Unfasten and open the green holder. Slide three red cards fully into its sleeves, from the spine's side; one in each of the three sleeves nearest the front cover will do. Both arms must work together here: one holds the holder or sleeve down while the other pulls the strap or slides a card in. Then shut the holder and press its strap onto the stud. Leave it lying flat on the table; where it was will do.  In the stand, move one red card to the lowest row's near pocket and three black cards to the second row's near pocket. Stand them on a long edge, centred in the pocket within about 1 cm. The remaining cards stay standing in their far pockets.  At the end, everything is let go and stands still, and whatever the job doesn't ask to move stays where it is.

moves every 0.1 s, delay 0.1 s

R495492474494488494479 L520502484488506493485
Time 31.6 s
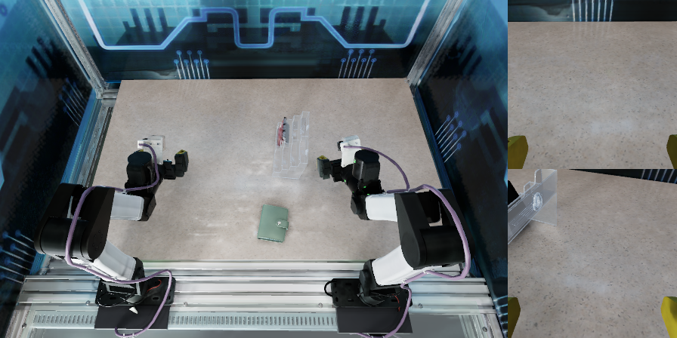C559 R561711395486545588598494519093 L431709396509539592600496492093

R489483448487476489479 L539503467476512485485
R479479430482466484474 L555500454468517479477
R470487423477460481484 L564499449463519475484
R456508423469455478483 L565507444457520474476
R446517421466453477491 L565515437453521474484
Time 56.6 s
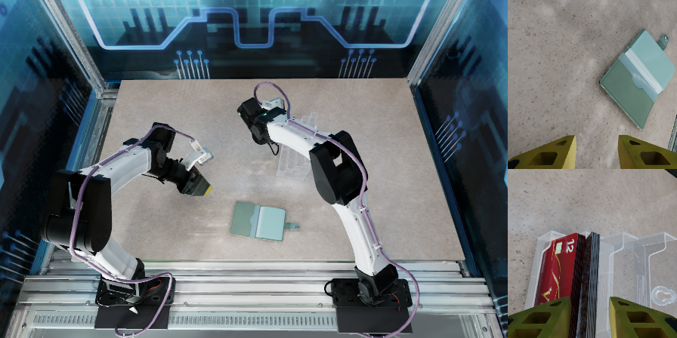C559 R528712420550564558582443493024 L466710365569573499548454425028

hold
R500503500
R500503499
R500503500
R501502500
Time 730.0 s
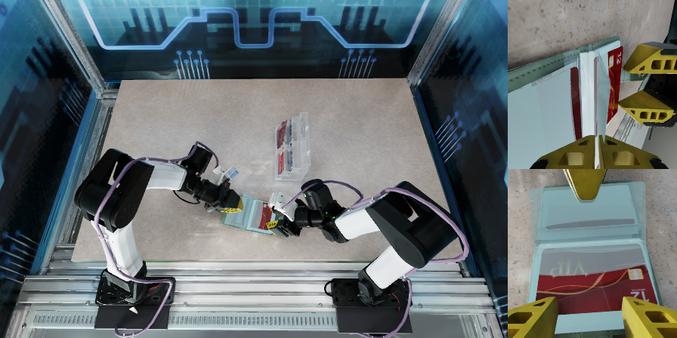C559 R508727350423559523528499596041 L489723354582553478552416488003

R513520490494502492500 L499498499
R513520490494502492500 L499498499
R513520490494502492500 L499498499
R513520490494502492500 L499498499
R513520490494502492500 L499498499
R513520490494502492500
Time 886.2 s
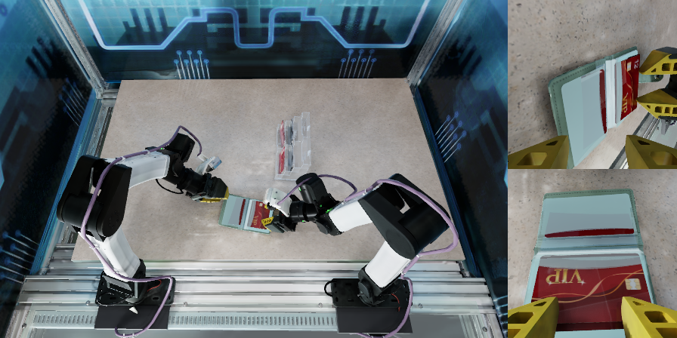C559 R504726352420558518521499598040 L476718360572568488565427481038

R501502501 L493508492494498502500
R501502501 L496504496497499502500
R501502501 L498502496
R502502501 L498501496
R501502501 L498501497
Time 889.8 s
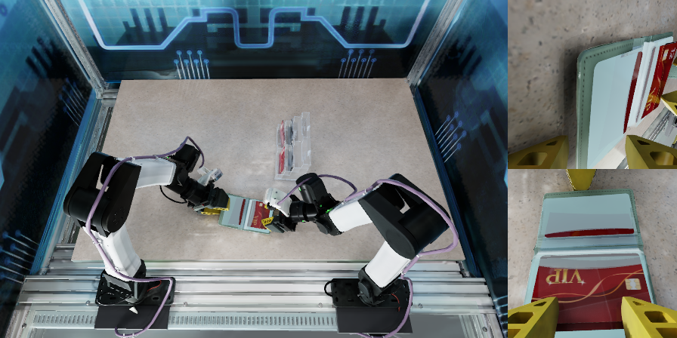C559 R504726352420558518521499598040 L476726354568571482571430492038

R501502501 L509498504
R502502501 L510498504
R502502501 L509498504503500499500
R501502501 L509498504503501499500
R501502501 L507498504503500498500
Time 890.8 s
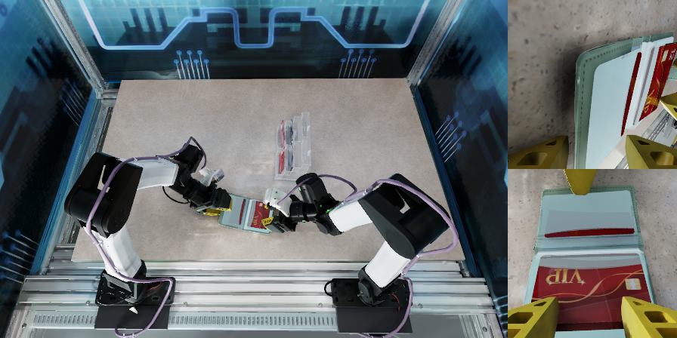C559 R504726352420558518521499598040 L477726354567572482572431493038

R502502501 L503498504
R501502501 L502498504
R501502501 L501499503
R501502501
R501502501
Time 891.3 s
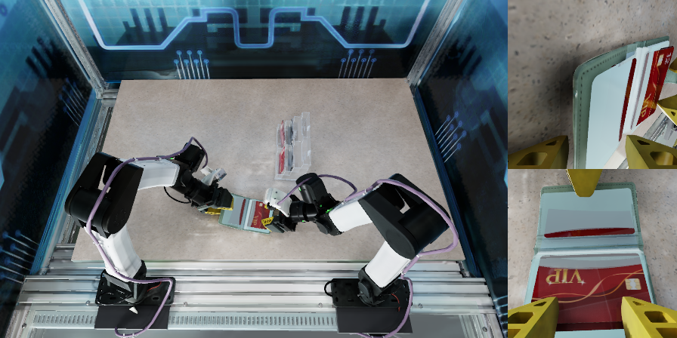C559 R504726352420558518521499598040 L478726355568571483571430492038

R501502501
R502502501
R502502501
R501502501 L501496499501501500500
R501502501 L503492499502502499500
R501502501 L505487499503503499506
R501502501 L507483500504503499506
R501502501 L508478501504502499500
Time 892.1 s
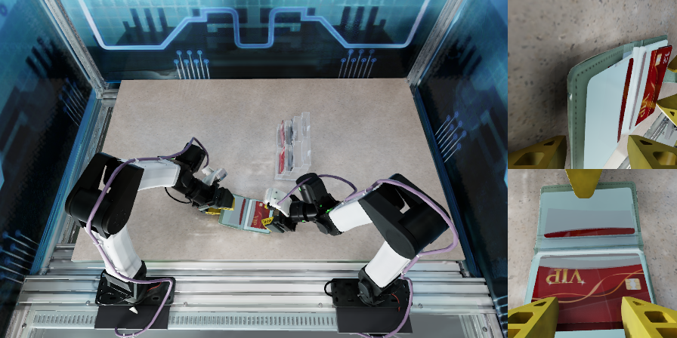C559 R504726352420558518521499598040 L479726354568571483571430490042

R501502501 L509475502503501499500
R501502501 L511473502
R501502501 L512472502
R501502501 L514473502
R501502501 L514475501
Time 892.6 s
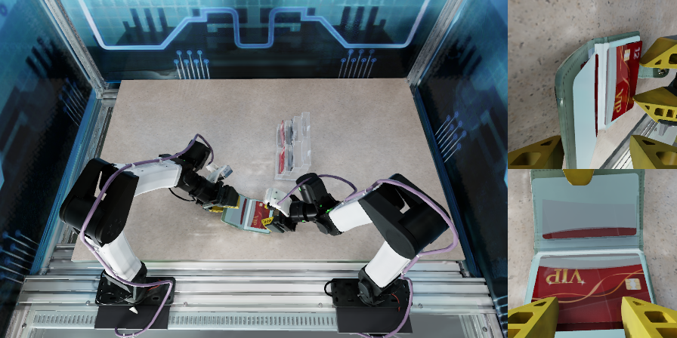C559 R504726352420558518521499598040 L483720354569571484570429487044

R502502501 L512479502
R501502501 L510482503
R501502501 L508484504
R501502501 L508485504
R502502501 L506485504
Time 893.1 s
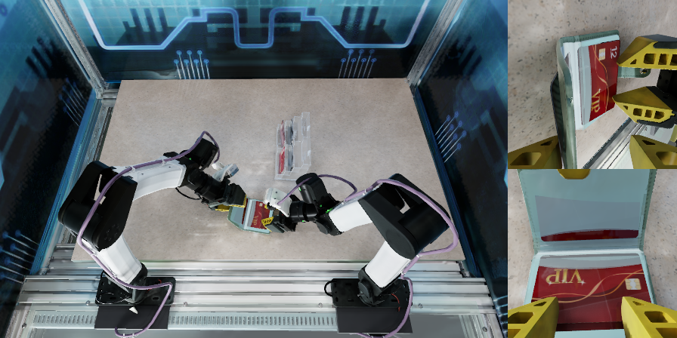C559 R504726352420558518521499598040 L488716352568571483570430488044

R501502501 L504486505
R501502501 L502487506503499500500
R501502501 L502487507503499500500
R501502501 L502487507503500500500
R501502501 L502487506503500500500
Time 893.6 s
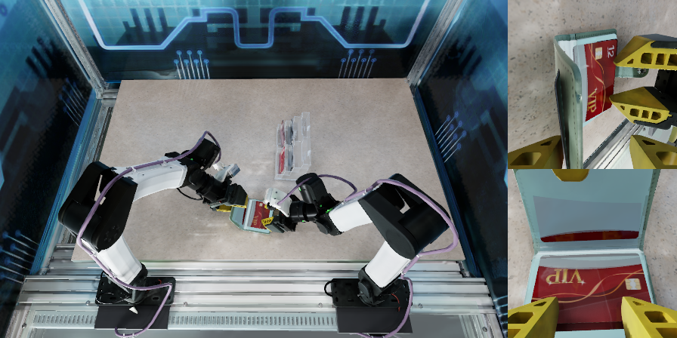C559 R504726352420558518521499598040 L488716352568571483570430489044

R501502501 L502489505503500500500
R501502501 L500494502
R501502501
R501502501
R501502501
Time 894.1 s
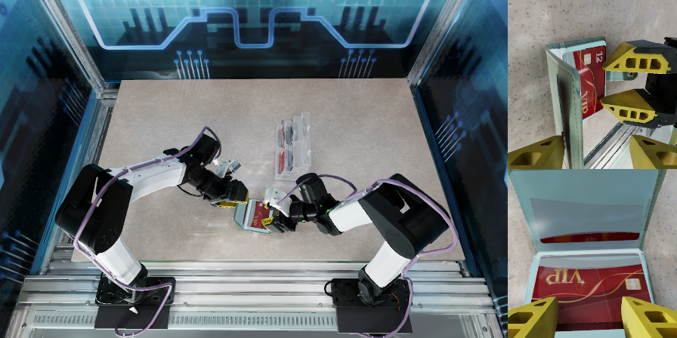C559 R504726352420558518521499598040 L489712354568571485570430487044

R501502501
R502502501
R502502501
R502497500500500498500
R503493500500499498500
R507489499499498496488
R510485500500498495488
R516486500500498495477
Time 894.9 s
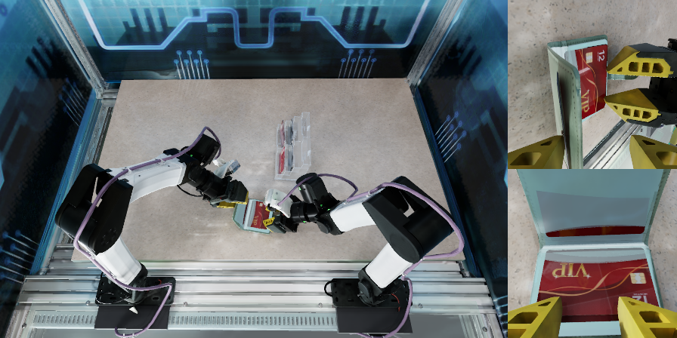C559 R506726350422561515520501598033 L489713353568572485571430487044

R517485503502499496483
R512481509506499499491
R506480512508499502493
R503482514508499503494
R502484514508499504500
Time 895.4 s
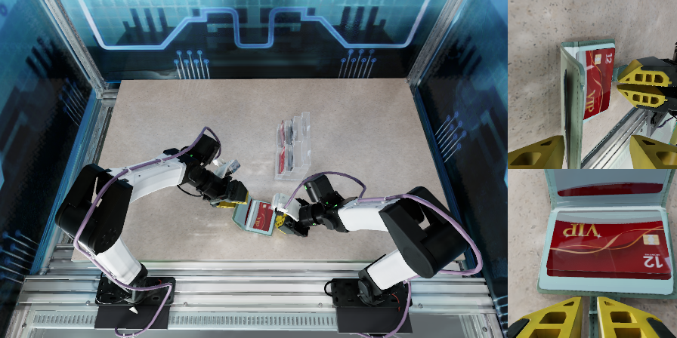C559 R514728346429570510520505598006 L489713353568572485571430487044

R501485513508500504500
R499488514508500504500
R497489515509500505500
R497491515509500505500
R497491514508501505500
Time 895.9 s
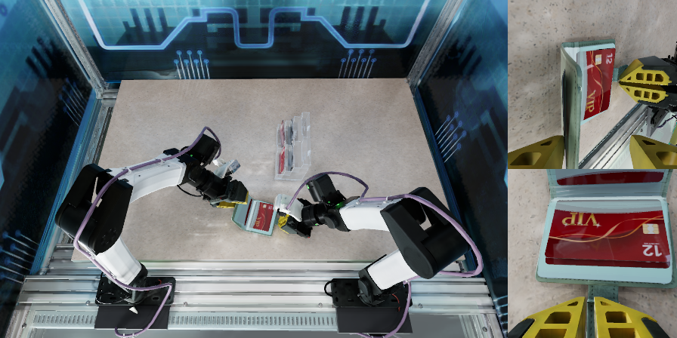C559 R516729346430571509518505598004 L489713353568572485571430487044

R497491514507501505500
R497491514507501505500
R497491514507501505500
R497491514507501504500
R497491514507501504500
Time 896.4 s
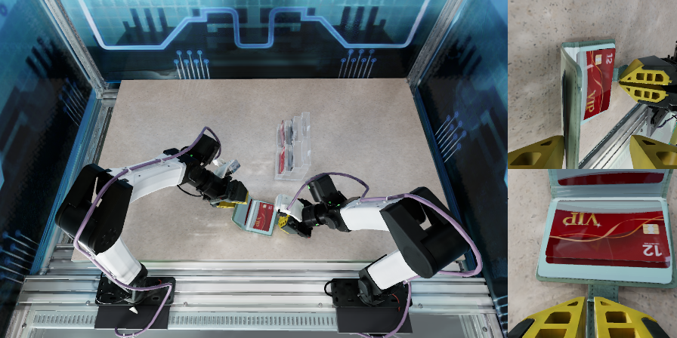C559 R516729346429570509518505598004 L489713353568572485571430487044

R497491514507501504500
R496491513507501504500
R495491512506501503500
R494491510506500503500
R494492508505500503500
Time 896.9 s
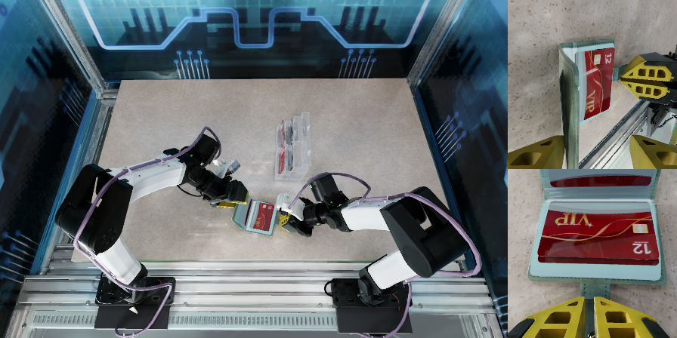C559 R516729347429569512519503598004 L489713353568572485571430487044

R495492506503500503500
R496494503
R496495501
R497496501
R497496500
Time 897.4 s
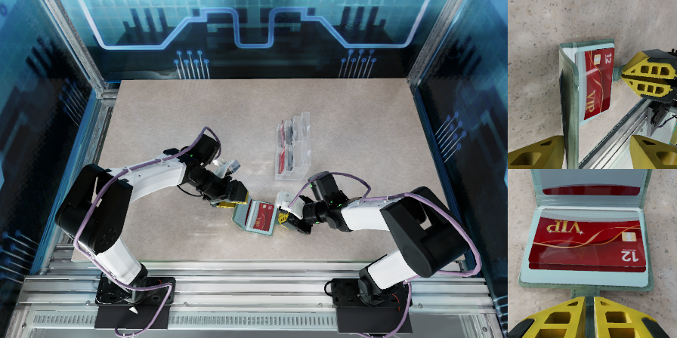C559 R516728349428568515520499598004 L489713353568572485571430487044

R497496500
R497497500
R498497500
R498497501
R498497501
R498497501
R498497501
R498497501
R499497501
R500498501
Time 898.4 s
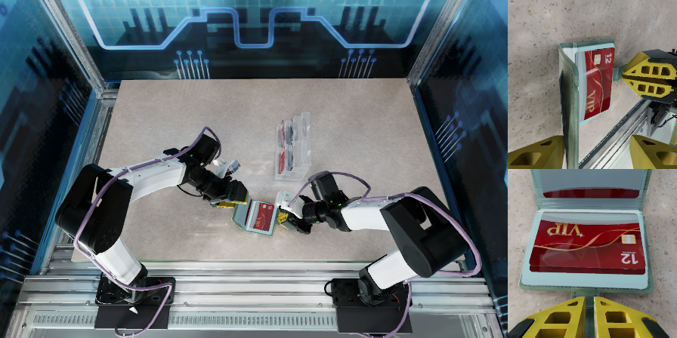C559 R515727349428567514520500598004 L489713353568572485571430487044

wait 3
R502501497501501500500
R504502496501503500500
R505504495500503499500
R508509493499504498500
R509513492498504498500
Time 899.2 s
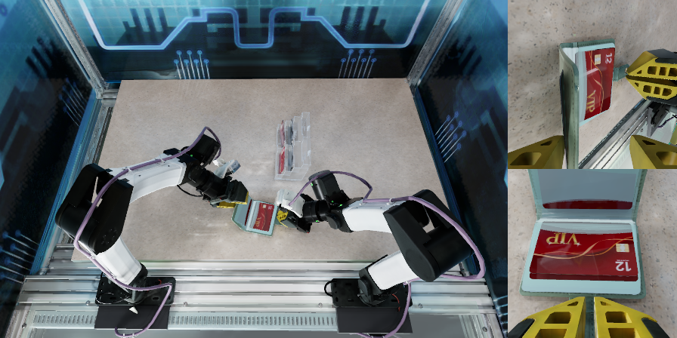C559 R515725350426565517521499598004 L489713353568572485571430487044

R509515492499504497500
R508515494499503497500
R507515496500503497500
R507516496499502497500
R508517494498502496500
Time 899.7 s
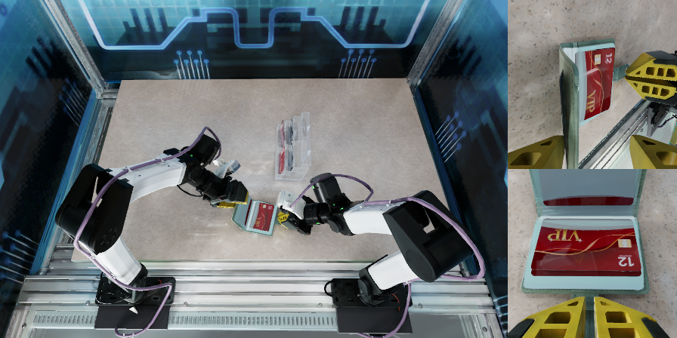C559 R515726349426564518522498597004 L489713353568572485571430487044

R508518494497502496500
R508517493497502496500
R508517493497502496500
R508517492497502495500
R509517492497502495500
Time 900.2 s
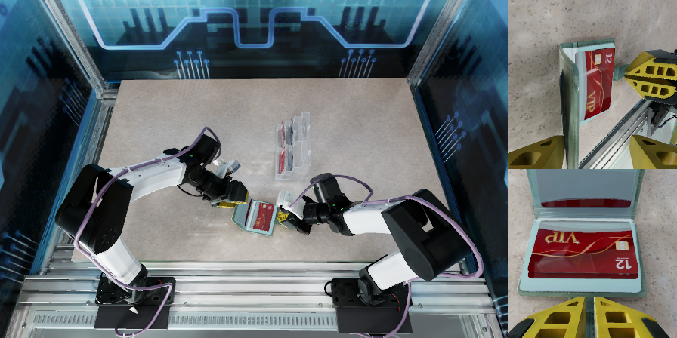C559 R515726350425564519522498597004 L489713353568572485571430487044

R508515493497502496500
R505509496498501497500
R503506498
R503506498
R503505498
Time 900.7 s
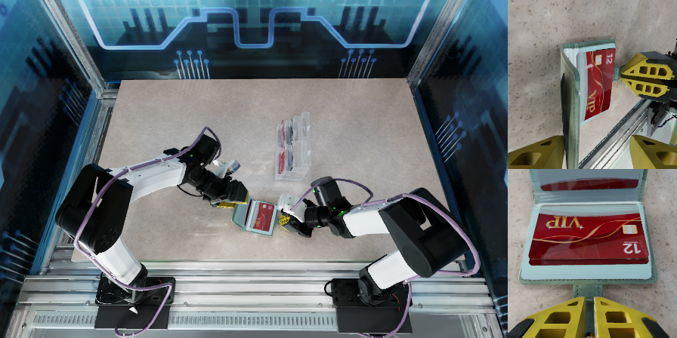C559 R516729348427566518523499597004 L489713353568572485571430487044

R503505498
R503505498
R503505498
R503505498 L505500496500502500500
R503505498 L510500492500504500500
R503505498 L515499490500505500500
R502505497 L518497490500503500500
R503505498 L520497492
R503505497 L521498494
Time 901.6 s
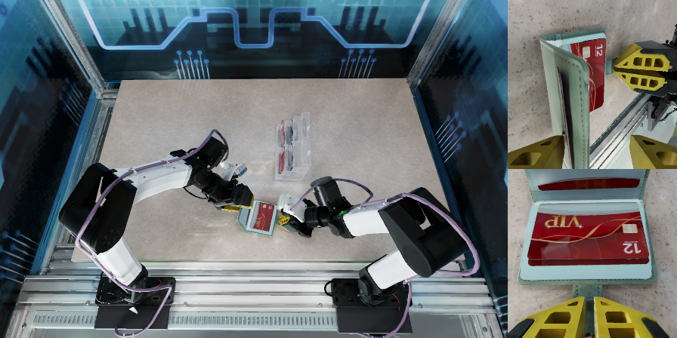C559 R516729348427566518523499597004 L493713350567572480570430483044

R503505497 L517499500
R503505497 L516500504502497499500
R503505497 L515501506502497499500
R503505498 L516502505502497500500
R503505498 L513501506503497500500
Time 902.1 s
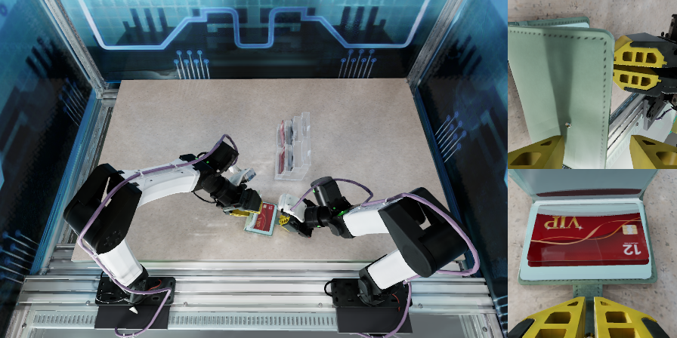C559 R516729348427566518523499597004 L498713346566571478570430483044

R503505497 L512501506503497499500
R503505497 L511501507503497499500
R503505497 L511503506503497499500
R503505497 L512503505503497500500
R503505497 L511502506503497500500
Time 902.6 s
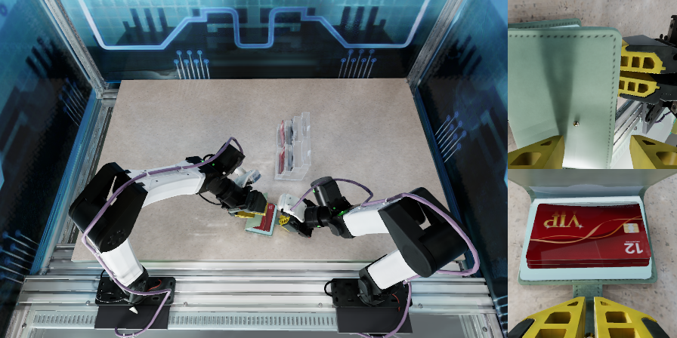C559 R516729348427566518523499597004 L502714346566571478570430483044

R503505497 L508501506503497500500
R503505497 L506500508503497499500
R503505497 L504499508503497499500
R503505497 L504499507502497499500
R503505497 L504499507502497500500
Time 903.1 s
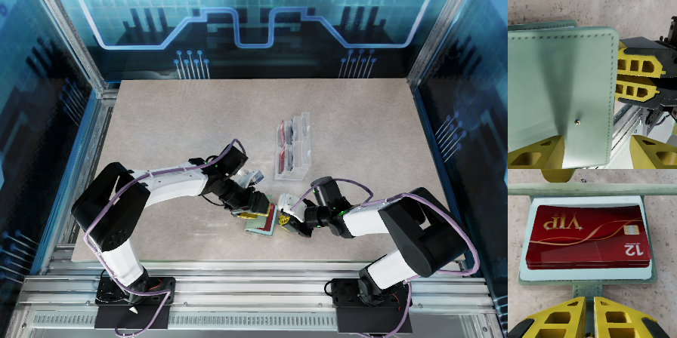C559 R516729348427566518523499597004 L503715346566572479570430483044

R503505497 L503500507502497500500
R503505497 L503500506502498500500
R503505497 L503499504
R503505497 L502499502
R503505497
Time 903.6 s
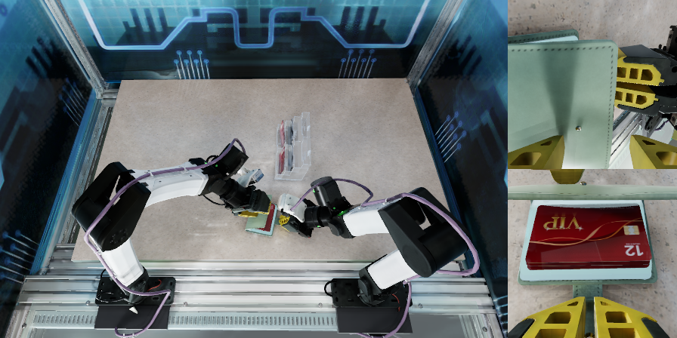C559 R516729348427566518523499597004 L504715347567572481570431484044

R503505497
R503505497
R503505497
R503505498 L499504500500500500492
R503505498 L499508500501499501492
R503505497 L498512500501499502488
R502504497 L497515499500498503492
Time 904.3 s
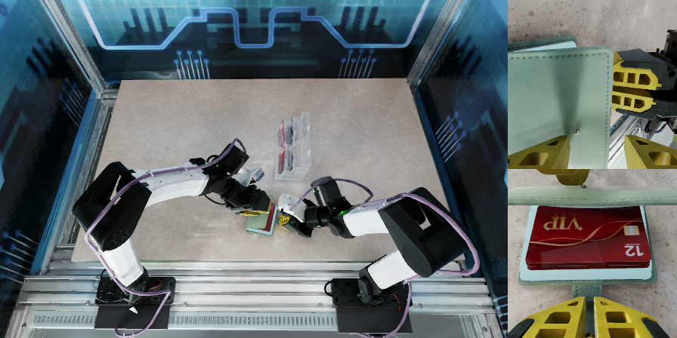C559 R516729348427566518523499597004 L505715348567572483570431483035

R503505497 L494517498499499504489
R503505498 L492519497499499504492
R503505497 L489519496498499503489
R503505497 L488519496498499502493
R503505497 L486519495498500502491
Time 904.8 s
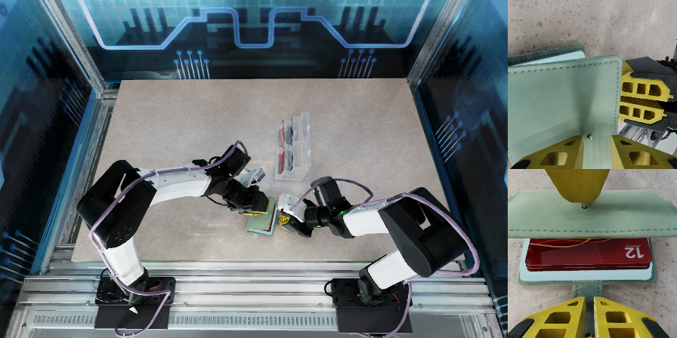C559 R516729348427566518523499597004 L505718349566573484571432483017

R503505497 L487519495498500502494
R503505497 L488516496
R503505497 L488515496
R503505498 L487515496
R503505497 L487516496
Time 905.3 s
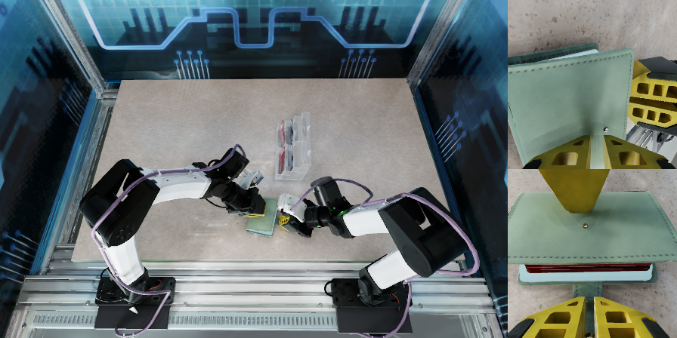C559 R516729348427566518523499597004 L504721349566573484572432483009

R503505497 L487516495
R503505497 L488516495498501502492
R503505498 L488515494498501502492
R503505497 L488513495
R503505497 L489511494
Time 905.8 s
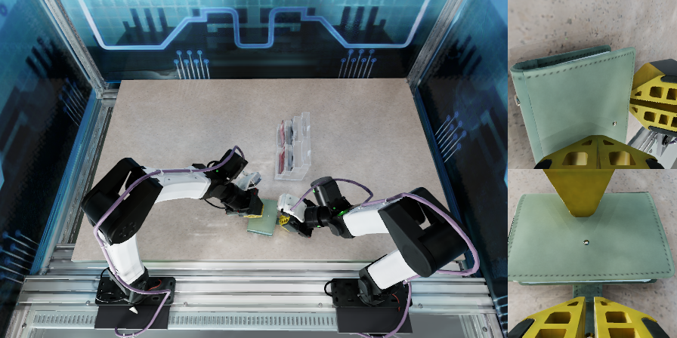C559 R516729348427566518523499597004 L503723349566574485572432484000

R503505497 L489511494
R503505497 L489510493
R503505497 L489510493
R503505497 L491509494
R503505497 L495505495
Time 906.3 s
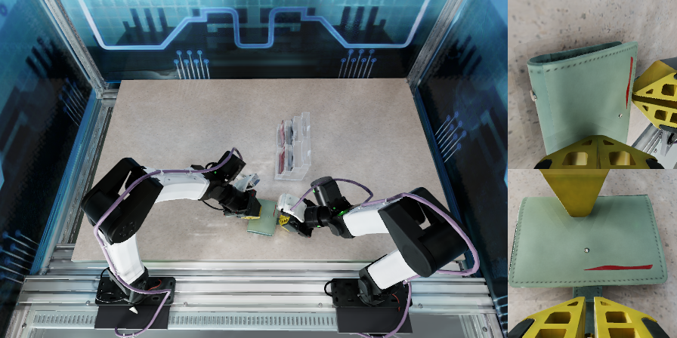C559 R516729348427565518523499597004 L501725349565574485572433484000

R503505497 L498502497
R503505497 L498502497
R503505497 L498502497
R503505497 L498502497
R503505497 L498502497
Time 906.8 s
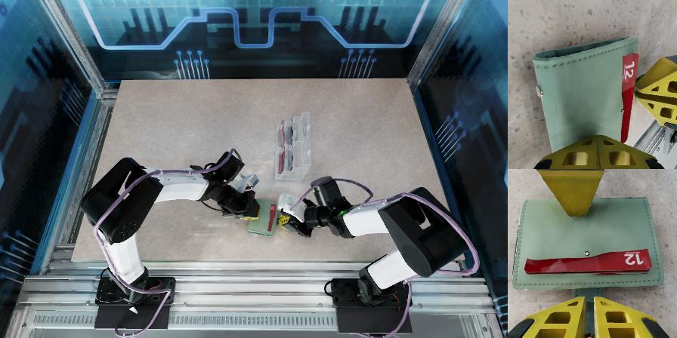C559 R516729348427565519523498597004 L501725349565574484572433483000

R503505497 L499502497
R503505497 L499502497
R503505497 L499501497
R503505497 L499502498
R503505497 L499502497
R503505497 L499502498
R503505497 L499502497
R503504498 L499501498
R503504498 L499501498
R503504498 L499501498
R503504498
R503504498
R503504498
R503501498499500499500
R503497498
R503494498499498499500
R504490499
R508488498499497501500
R511487497500497502500
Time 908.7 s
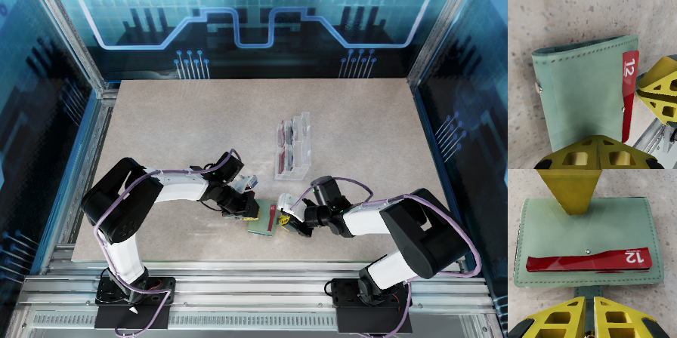C559 R517728348428567518523499597004 L500726348565574484572433483000

R516486497501497504495
R516485495502496505495
R512486494503495505500
R507486492504494506500
R504487493504493507500
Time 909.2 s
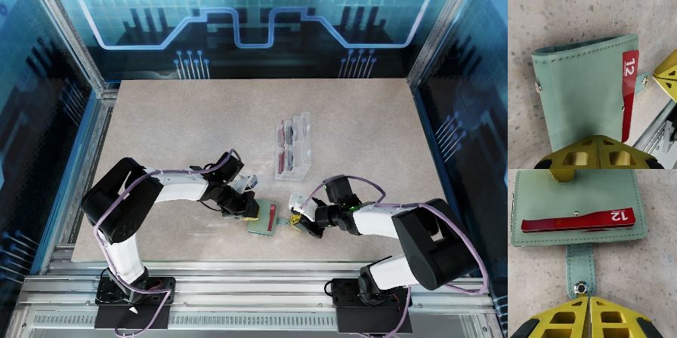C559 R525729347431570518526502597000 L500726348565574483572433484000

R503487495504494508500
R502486496504494508500
R500485496505494508500
R498487497505494508500
R496490498505494508500
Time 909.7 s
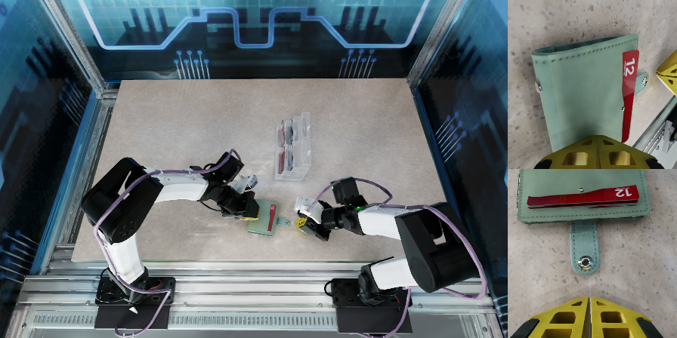C559 R529730346431570516525503597000 L500726348565574483572433484000

R495491499505495508500
R494490500505495507500
R494490500504496507500
R494490500504496507500
R494490500504496507500
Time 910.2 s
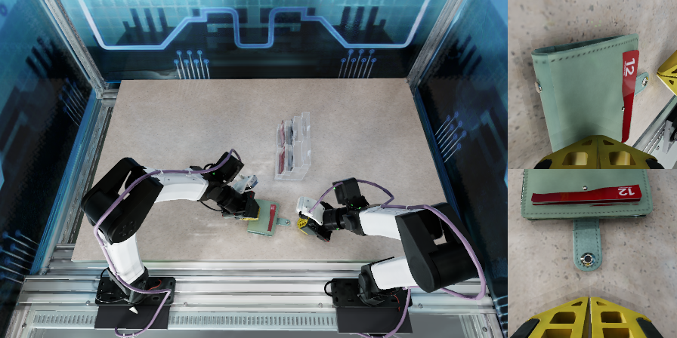C559 R529730345430569516523502597000 L500726348565574483572433484000

R494490500504496507500
R494491501504497506500
R494491503504498505500
R496492504504499504500
R497494504503499502500
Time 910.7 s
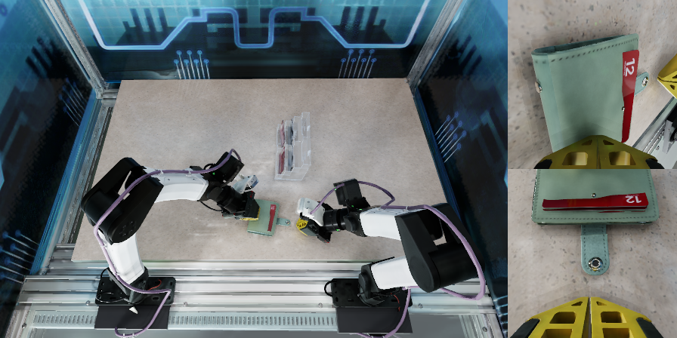C559 R528729344426566515521501598000 L500726348565574483572433484000

R499496503
R499497502
R500497502
R500498502
R500499502
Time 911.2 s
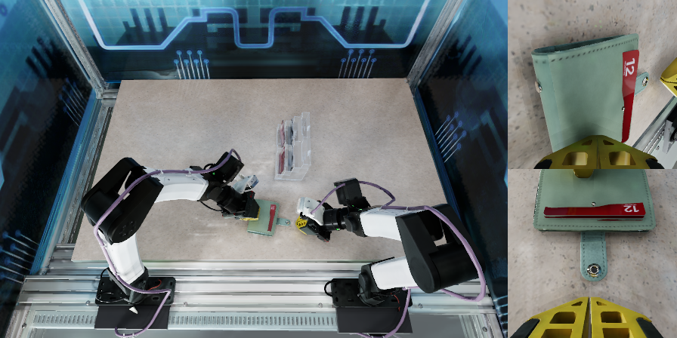C559 R528728345425565515520500598000 L500726348565574483572433484000

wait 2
R498501503
R496502504500499500500
R495504505
R494505506
R494505506
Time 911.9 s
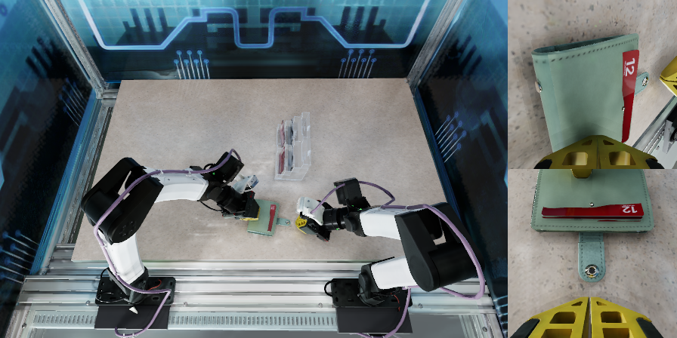C559 R528728345425564515520500598000 L500726348565574483572433484000

R495504506
R496505505
R497505504
R497506503
R498507502
